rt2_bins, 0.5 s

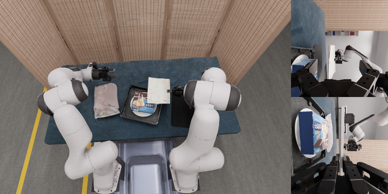R 472 -176 172, 8 99 -14, 1 13 99, 6. L 600 213 213, 4 -100 -3, 0 -3 100, 85. Camera -126 -23 1209, 47 1 -88, -1 -100 -2

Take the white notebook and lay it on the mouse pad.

0 115 84 119 116 128 125 255 128 128 128 127 128 129 0
